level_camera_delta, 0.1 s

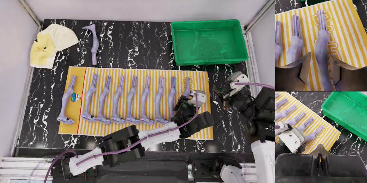R 314 710 234, -48 44 76, 81 -10 57, 0. L 229 876 233, 17 46 87, 97 9 -24, 45. Camera 911, 1 95 31, 100 -1 0

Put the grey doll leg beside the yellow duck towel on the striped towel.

R500500500 L460445506499495496501
